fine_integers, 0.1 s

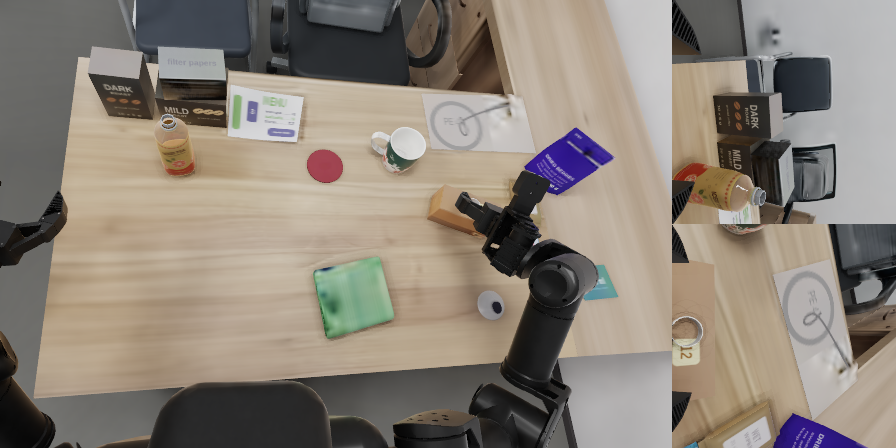R 473 -545 136, 66 -25 -71, -35 -94 0, 94. L 472 322 220, 92 -28 -27, -29 -96 1, 94. Camera 151 -3 946, 31 -22 -92, -8 -97 21
47285,-54497,13605,27404,-4897,11351,9440,47250,32245,21981,23441,-3321,17670,9440

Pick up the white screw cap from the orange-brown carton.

47451,-54652,13262,27390,-4887,11336,5396,47250,32245,21981,23441,-3321,17670,9440
